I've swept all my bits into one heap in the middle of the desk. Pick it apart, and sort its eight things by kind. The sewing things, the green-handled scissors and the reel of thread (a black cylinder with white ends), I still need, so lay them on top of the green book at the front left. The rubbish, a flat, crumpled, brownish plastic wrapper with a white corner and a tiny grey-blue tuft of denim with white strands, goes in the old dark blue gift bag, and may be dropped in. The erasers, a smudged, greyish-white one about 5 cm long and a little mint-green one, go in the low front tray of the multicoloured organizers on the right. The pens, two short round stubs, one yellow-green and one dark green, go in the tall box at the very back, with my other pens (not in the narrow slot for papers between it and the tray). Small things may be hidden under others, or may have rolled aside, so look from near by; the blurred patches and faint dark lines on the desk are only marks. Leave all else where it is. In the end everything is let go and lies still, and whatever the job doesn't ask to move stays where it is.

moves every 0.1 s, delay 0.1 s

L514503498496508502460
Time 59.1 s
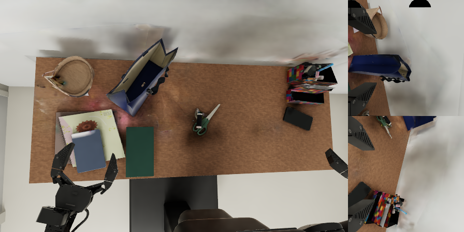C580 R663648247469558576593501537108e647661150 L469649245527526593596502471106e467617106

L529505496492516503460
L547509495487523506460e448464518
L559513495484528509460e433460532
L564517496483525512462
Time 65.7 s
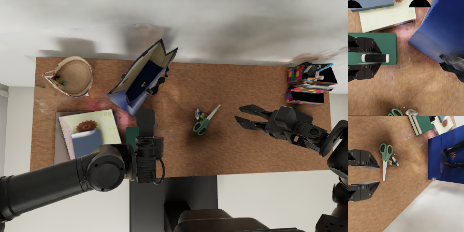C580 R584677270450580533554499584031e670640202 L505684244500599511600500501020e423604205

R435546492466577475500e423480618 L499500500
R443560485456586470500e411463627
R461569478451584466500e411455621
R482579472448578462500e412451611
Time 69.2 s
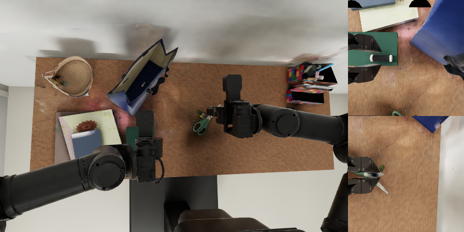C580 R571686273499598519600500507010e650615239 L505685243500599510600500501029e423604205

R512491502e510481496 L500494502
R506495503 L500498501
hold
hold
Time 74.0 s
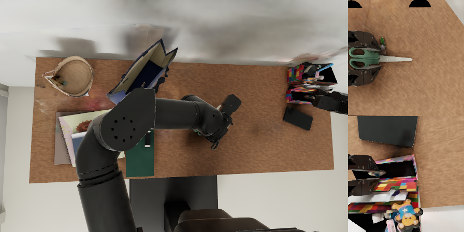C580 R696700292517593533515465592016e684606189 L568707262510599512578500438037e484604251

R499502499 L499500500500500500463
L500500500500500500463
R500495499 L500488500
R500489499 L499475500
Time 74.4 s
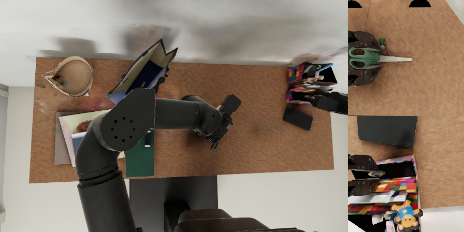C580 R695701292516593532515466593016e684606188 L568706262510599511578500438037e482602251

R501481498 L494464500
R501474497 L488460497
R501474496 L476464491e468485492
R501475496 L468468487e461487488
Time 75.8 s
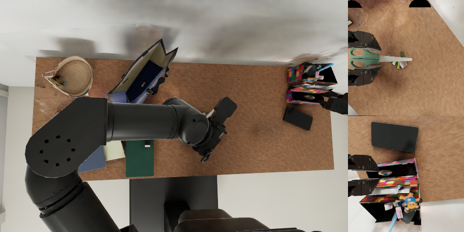C580 R695687288516593532515465593016e685605181 L553685256510599512578500437037e464592245

hold
hold
hold
R494500499499500501514 L495500497500498501490
R489501499499500501514 L490500495499496501490
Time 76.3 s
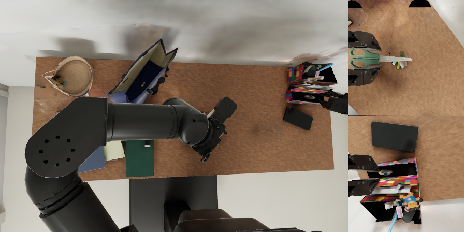C580 R695687288516593532516466593020e685605182 L553685256510599512579500438037e463592244

R474502498498500501510 L480501490498494501490
R462503496497501502500 L471502487498491502490
R444504495497500503500 L463502482497489502490
R436505493496501503500 L458502479496487502490
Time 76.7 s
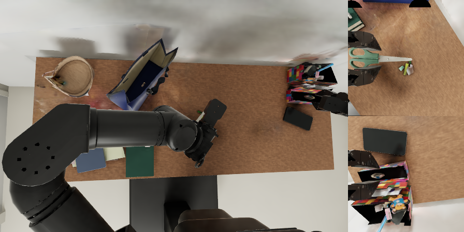C580 R682687287515594529519468593029e685605185 L542685251506599511586500449037e454593239

R430506493495500504500 L455502477496486502490
R430506493495500504500 L455502476496486502490
R431505493496501503500 L455502476495486501490
R431504494496500503500 L456502477495486501490
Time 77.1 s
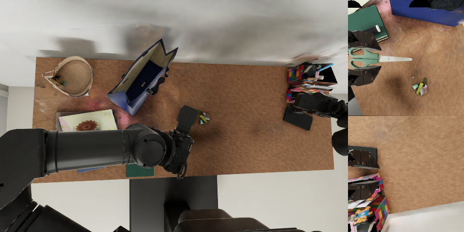C580 R655690283511597522524476594029e682605198 L523685242502600506595500468037e437596225

R431504494496500503500e483509545 L456501478495486501490
R432505493496500503500e478517546 L456501477495486501490
R429509490495500504500 L458502478496487501490
R431508490495500504500 L461502478496487500490
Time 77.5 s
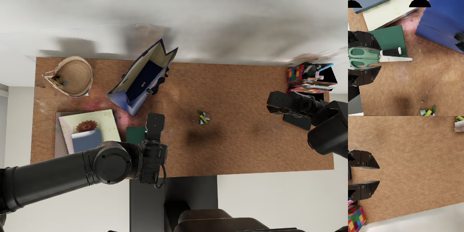C580 R628691281508598516528482594029e674607216 L504685234499600499599501488038e424603205

R430506492496500504500 L470501484497490499490
R431507492495501504500 L478501488497492499490
R428501495496503504500e450484550 L486500492498495500490
R417499494496502504500e442491549 L492501495
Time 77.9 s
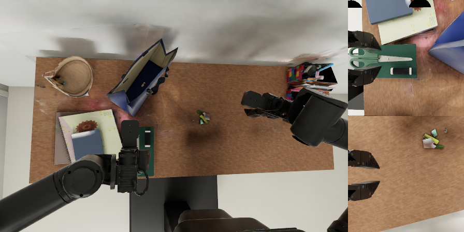C580 R605694278503599511529488595029e659610233 L493685229500600496600500501038e418609188

R413500492495502504500e437499545 L497501498
R412502491495502505500e436502538
R427504493496502504500
R443505494496502503500
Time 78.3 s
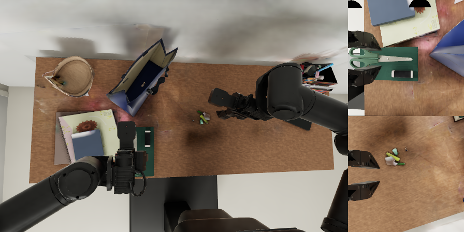C580 R573695274497600505533496594029e640608246 L493685228500600496600500501038e418610186

R463503496497501502500
R478502498e482486506
R488502499e489482504
R492500500
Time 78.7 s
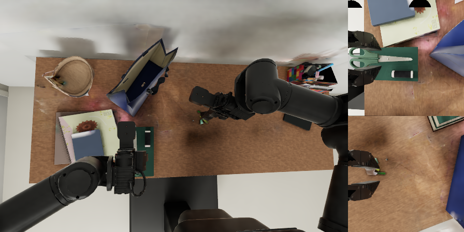C580 R561696274495600503534499594029e630606250 L493685228500600496600500501038e418610186

R496501499
R497501499
hold
hold
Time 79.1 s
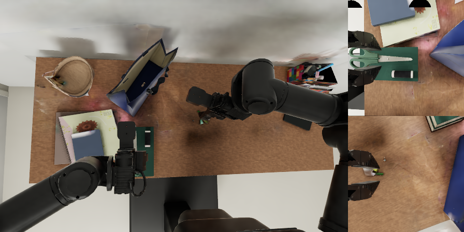C580 R560696273495600503534499594029e628605250 L493686228500600496600500501038e418610186

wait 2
R499511499499502501500 L500508500
R499522500499504501500 L500517500
R500531498499503500500 L500524497
R501534498e495510500 L500527497
R499526496e495504501 L500521497
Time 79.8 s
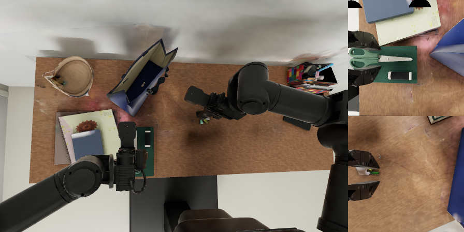C580 R559706274494600503538500593029e627609250 L493694229500600497600500500038e418611187

R502517498 L500515497
R500507501 L500508498
R500504498 L500503498
R500502498500500500471 L500500499500499500514
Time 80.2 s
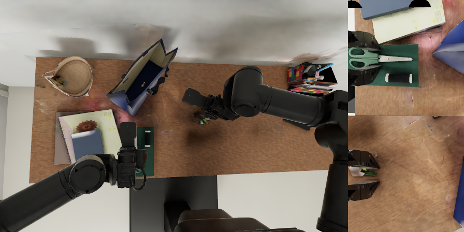C580 R560710274495600503537499593029e626610250 L493698228500600496600500500038e418611189

R500502498500500500471 L500500499500499500511
R500502498499500500481 L501500499499500500509
R500502498499500500490
R500501498499500500490
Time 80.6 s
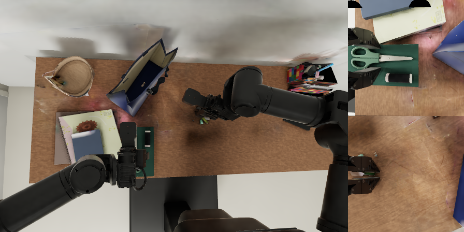C580 R559710274495600503538499593011e626610250 L493698228500600495600500501047e418611189

R500501498500500499490
R500501498
R500489498 L500496500
R501477499 L500491500
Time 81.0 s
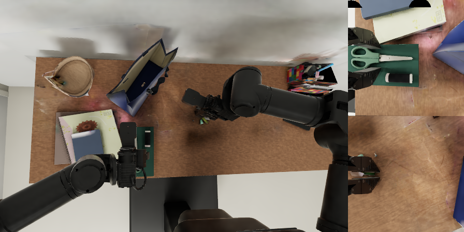C580 R560710272496600502537500593011e627608250 L493697228500600494600500501047e418611189

R507464506 L500483502
R514457510 L500478502
R527461513 L501478503
R535465514e530470489 L501480503
